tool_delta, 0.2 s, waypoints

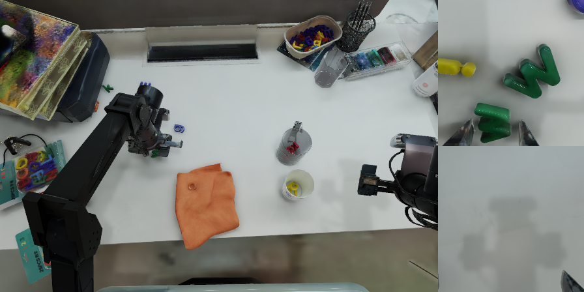R 361 588 163, 6 87 49, 99 0 -13, 88. L -176 740 274, 0 100 0, 99 0 -13, 35. Camera 755, 0 93 37, 100 0 0

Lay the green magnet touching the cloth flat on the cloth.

R500500500500500500499 L500500501500500501501
